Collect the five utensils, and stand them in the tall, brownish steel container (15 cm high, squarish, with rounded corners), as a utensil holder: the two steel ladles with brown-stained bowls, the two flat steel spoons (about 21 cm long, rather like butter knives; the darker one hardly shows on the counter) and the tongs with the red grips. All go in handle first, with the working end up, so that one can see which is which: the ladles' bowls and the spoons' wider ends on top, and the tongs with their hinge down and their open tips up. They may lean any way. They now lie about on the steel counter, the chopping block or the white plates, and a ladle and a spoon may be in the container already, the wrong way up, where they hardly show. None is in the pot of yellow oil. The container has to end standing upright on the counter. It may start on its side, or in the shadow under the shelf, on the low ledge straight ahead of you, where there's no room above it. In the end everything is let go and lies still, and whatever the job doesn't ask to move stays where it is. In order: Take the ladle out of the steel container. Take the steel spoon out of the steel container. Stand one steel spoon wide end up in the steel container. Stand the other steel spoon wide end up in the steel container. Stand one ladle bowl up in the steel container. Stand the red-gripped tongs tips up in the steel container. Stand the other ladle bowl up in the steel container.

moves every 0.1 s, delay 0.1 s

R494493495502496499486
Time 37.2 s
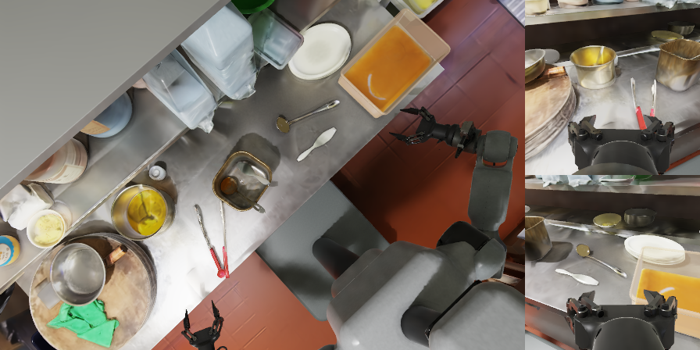C586 R612792315426557535543500590087e671771200 L446789163472559576594500535089e550767089

R488486490504491498486
R482478484506486496469e530477507
R479474481507483495476e538470511
R478476477506481494470
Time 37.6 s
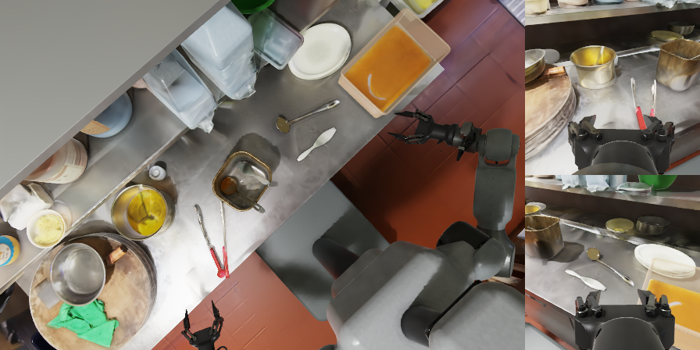C586 R606784310423557528528492596058e676767202 L446789163472559576594500535089e550767089

R476475477507481494481
R476474479508482495489e530471521
R476474480508482495500e533465524
R478480479507482493500
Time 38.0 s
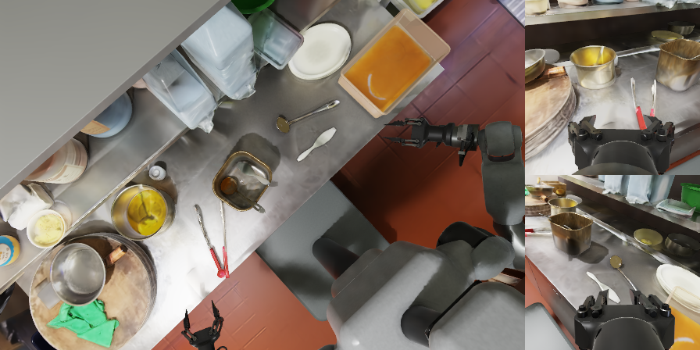C586 R595773300422561511499480598040e688756212 L446789163472559576594500535089e550767089

R476478480508481494500
R476477480508481495500e521469535
R475477481508482495500e522462538
R477484479507482494500
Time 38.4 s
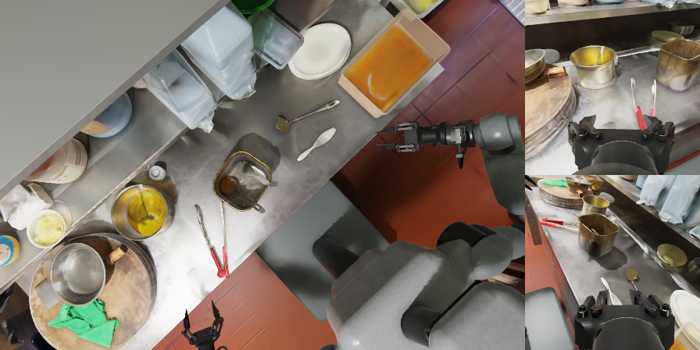C586 R586765293424565500477472593040e694747223 L446789163472559576594500535089e550767089

R475485480508481495500
R474485480508481495500e508464546
R473484480508481495500e506458549
R476489480508481494500
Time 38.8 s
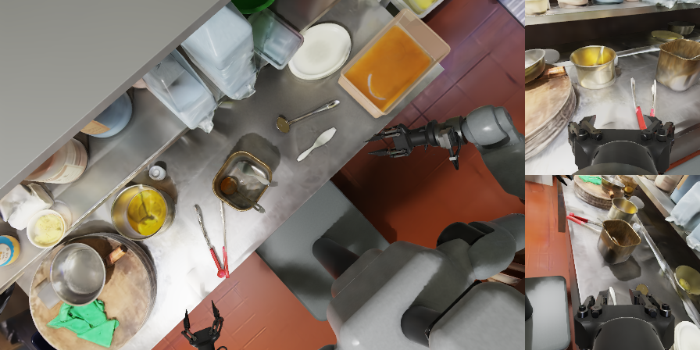C586 R575758284430571487450465579040e697733242 L446789163472559576594500535089e550767089

R475490480508481494500
R473490480508481495500
R473491480508480495500e484461552
R473492481508481495500e480458551
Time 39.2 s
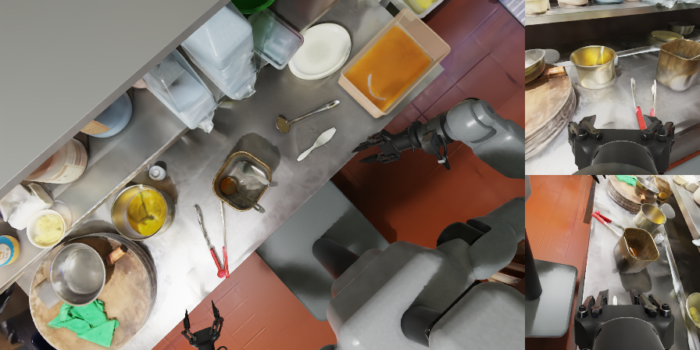C586 R564754276440577478429461559040e692719262 L446789163472559576594500535089e550767089

R474495482507481494500
R473496482507481495500
R473498483508481495500
R473500483508481495500
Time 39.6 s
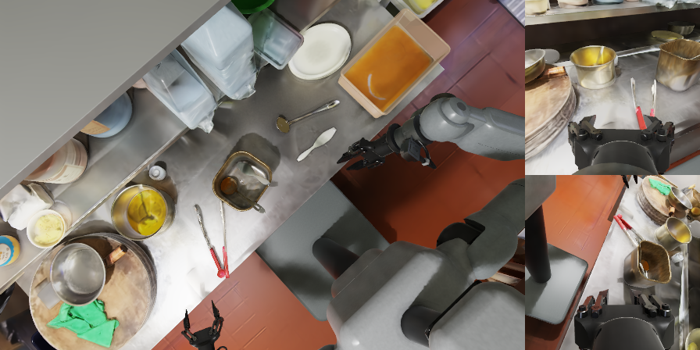C586 R555752270450582473416461538040e683705277 L446789163472559576594500535089e550767089

R473500483508482495500
R473503483507482494500
R473504482507481494500
R472506483508481495500
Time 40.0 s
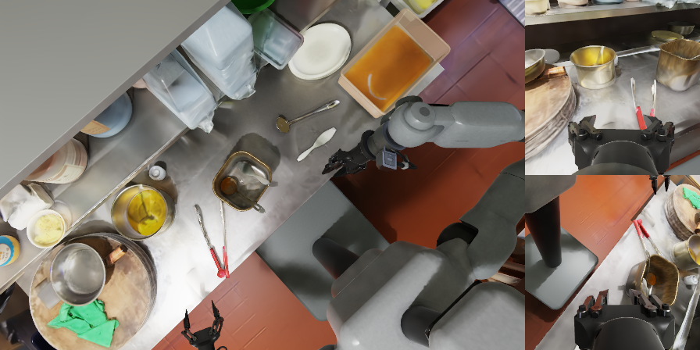C586 R545752264463588470407465511040e665690291 L446789163472559576594500535089e550767089

R471506483508481495500
R471508483508482495500
R471509484508482495500
R471510483507481495500e435468506
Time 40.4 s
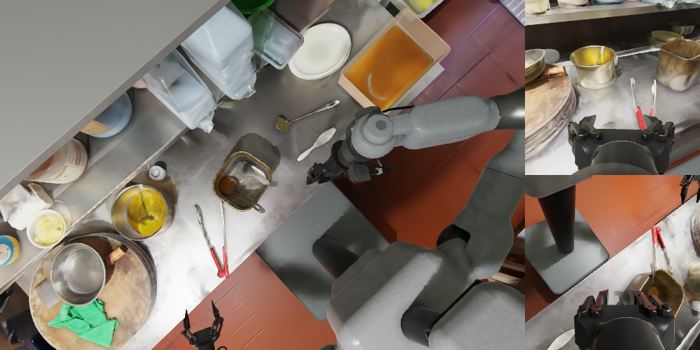C586 R533755258476593472406471483040e641678298 L446789163472559576594500535089e550767089

R470512484507481495500e434469500
R471514485508482495500
R471514485508482495500
R471517484508482495500
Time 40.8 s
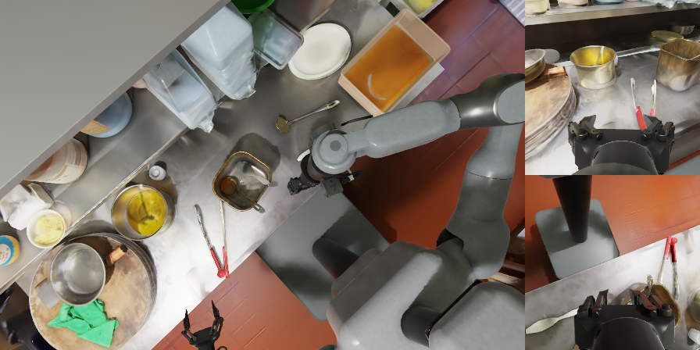C586 R520761252490597478413481454040e614668298 L446789163472559576594500535089e550767089

R469518484508482495500
R482512488504489497500e459488487
R481512489504489497500e461488484
R476515491507485496500
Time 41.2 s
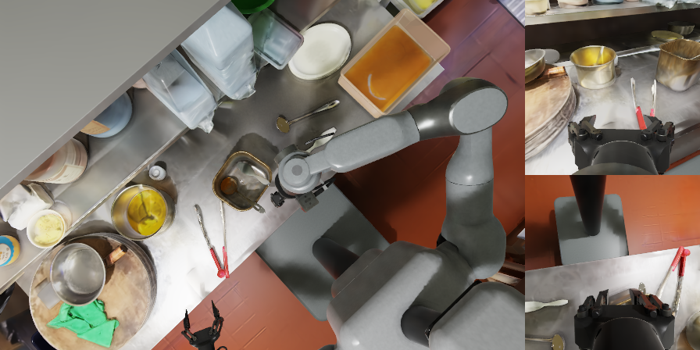C586 R513765248497599483422487439040e597666294 L446789163472559576594500535089e550767089

R482512491505490497500
R484513490504491497500
R482513492504489497500e465499482
R481513489504489497500e464500480
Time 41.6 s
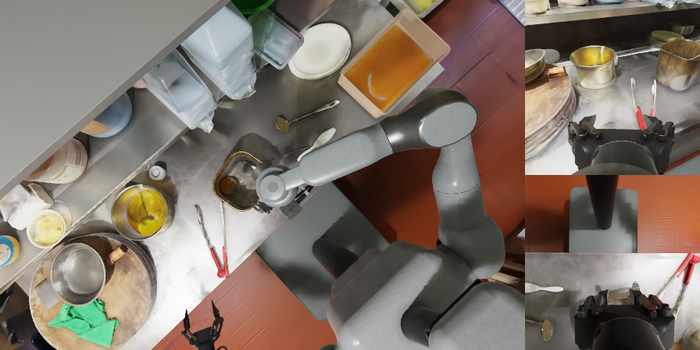C586 R505770244503599490433495426040e584665288 L446789163472559576594500535089e550767089

R489509494503494498500
R491507496503495499500
R491508497503494498500
R491508495502495498500
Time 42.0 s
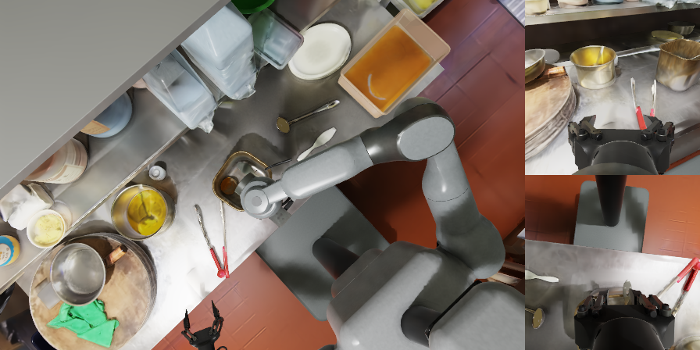C586 R501773242506600495439500420040e575665283 L446789163472559576594500535089e550767089

R492507496502496499500
R494505497502496499500
R496505498501497499500
R496504498501497499500
